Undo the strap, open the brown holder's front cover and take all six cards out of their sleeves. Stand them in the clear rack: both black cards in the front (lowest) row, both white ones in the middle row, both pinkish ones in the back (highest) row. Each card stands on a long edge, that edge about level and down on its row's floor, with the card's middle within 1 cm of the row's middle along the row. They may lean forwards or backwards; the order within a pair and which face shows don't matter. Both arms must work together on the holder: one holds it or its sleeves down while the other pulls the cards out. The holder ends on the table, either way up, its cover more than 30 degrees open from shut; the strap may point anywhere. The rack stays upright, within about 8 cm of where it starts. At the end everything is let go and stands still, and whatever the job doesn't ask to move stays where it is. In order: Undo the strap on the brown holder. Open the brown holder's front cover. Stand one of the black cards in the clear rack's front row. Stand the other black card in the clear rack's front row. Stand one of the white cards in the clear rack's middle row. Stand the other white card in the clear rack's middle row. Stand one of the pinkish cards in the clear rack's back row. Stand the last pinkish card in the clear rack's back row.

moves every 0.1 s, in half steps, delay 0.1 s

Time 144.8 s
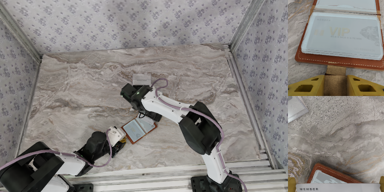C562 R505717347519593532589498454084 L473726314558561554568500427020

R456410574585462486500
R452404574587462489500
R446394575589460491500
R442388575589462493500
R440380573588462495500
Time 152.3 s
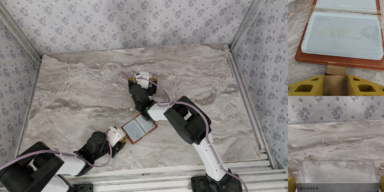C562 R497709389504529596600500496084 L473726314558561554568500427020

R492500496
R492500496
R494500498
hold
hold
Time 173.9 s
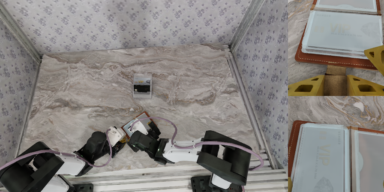C562 R491723321468572562578482560092 L473726314558561554568500427020

R500508502
R500508500
R502508500
R502508500
R502508500
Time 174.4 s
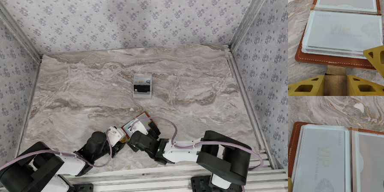C562 R491723321468571562578482560092 L473726314558561554568500427020

R502504500
R502504500
R504504500
R504504500
R504504500
R504504500
R502504500
R504504500
R504504498
R504504498
R508502502
R512502505
R514502507
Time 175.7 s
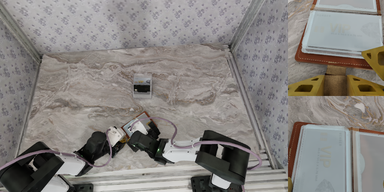C562 R490723322467571562578483560092 L473726314558561554568500427020

R518502507
R522500507
R524500507
R524500507502500494500
R524500505502500492500
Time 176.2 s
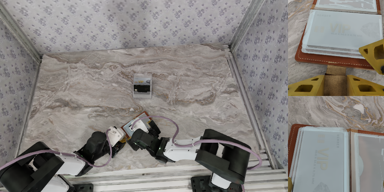C562 R491723323465571561578485561092 L473726314558561554568500427020

R522500501502500492500
R522500501503500490500
R522500499501500490500
R522500499501502490500
R520500499500502492500
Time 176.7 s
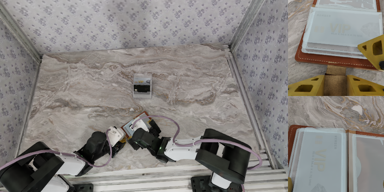C562 R491723324465570562578485561092 L473726314558561554569500427020

R516500497500502492500
R512500499500502494500
R508500498
R504502498
hold
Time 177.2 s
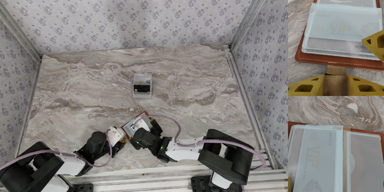C562 R493723324467571562578483561092 L473726314558561554569500427020

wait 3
R506500502
R512500505
R516496507
R519494511
R517488513
R515482513
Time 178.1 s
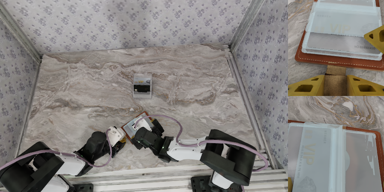C562 R495722324468571562578483560092 L473726314558561554568500427020

R521478517 L498504498
R527478519 L498504498
R529482522 L498504498
R529488520 L498504498
R513484517 L498504498
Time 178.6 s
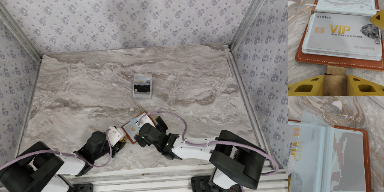C562 R503722326473575561578479559092 L473726314558560554568500427021

R489466515505496512500 L498504498
R479460517507496516500 L498504498
R473462517507496518500 L498504498
R469466514507494520500 L498504498
R467466512507496520500 L498504498
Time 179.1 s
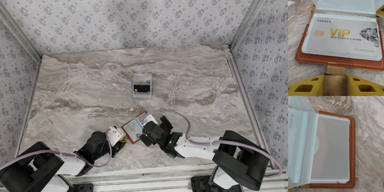C562 R506722327476576561577476560092 L473726314558560554568500427020

R465466512505496520500 L498504498
R461462512507496522500 L498504498
R461462514507496522500 L498504498
R461464514507496522500 L498504498
R463468512505496520500
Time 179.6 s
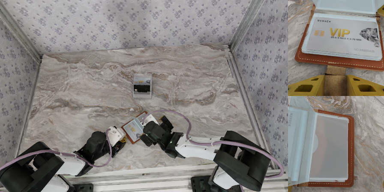C562 R506721327475575561577477560092 L473726314558561554568500427020

R467472512505496518500
R473476513505498514500
R479480511505500512500
R485486509504500506500
R492492506
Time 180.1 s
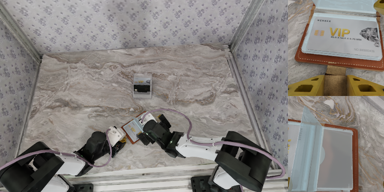C562 R502718328469573561577482561092 L473726314558561554568500427020

R498496504
hold
R504504498
R504504498
R504504498
R504504498
R504504498
R502504498
R504504498
R502504498
R516500507
R529496516
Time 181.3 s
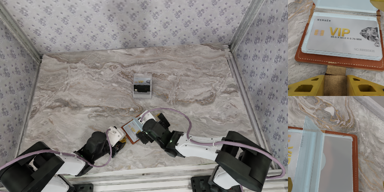C562 R501717329468571562578482561092 L473726314558561554568500427020

R541498522
R547504520
R549520513498494496500
R550532511496492496500
R543534512498492498500
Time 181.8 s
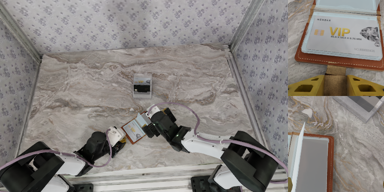C562 R511717335471572563580482558092 L473726314558561554568500427020

R535528518500492500500
R519502511502492502500
R508482502500490502500
R497476490494500500500
R491472485488510499500
